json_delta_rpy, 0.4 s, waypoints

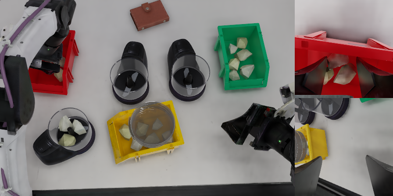R 218 -212 105, 70 44 -56, 6 -82 -56, 85. L 437 303 26, -1 56 -83, 100 4 2, 56. Camera -1 13 868, 36 0 -93, -1 -100 0

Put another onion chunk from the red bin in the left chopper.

{"right": {"position": {"x": 0.1, "y": 0.1, "z": 0.2}, "rotation": {"roll": 0.0, "pitch": -0.1, "yaw": 0.0}}, "left": {"position": {"x": -1.2, "y": 3.6, "z": -3.7}, "rotation": {"roll": 0.3, "pitch": 1.0, "yaw": -0.1}, "grip": 0.65}}
